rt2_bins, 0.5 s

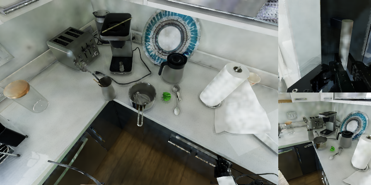R 294 -494 -75, 81 -21 -55, -49 25 -83, 16. Camera 175 -42 763, 56 3 -83, 4 -100 0

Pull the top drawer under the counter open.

0 94 145 128 131 135 128 255
